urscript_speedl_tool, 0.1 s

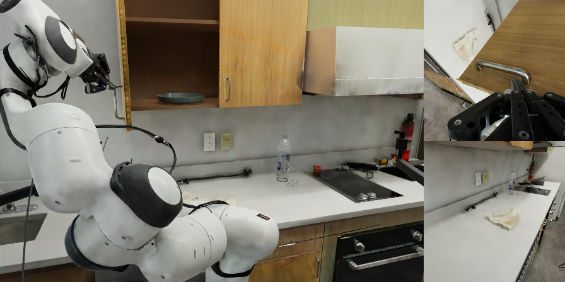R -303 64 934, 28 55 79, 12 -84 53, 1. Camera 890, 0 24 97, 100 0 0

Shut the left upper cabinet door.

speedl(in_tool([-0.011, 0.045, 0.064, -0.02, 0.01, 0.01]), a=5)
rq_move(251)
